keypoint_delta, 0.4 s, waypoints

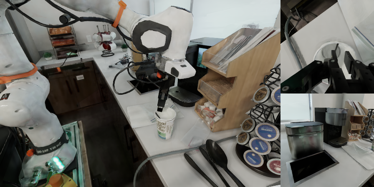R 59 331 461, -16 99 5, 25 0 97, 20. Camera 480, -4 49 87, 100 8 0

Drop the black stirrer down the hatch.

R505499500499500494500500503
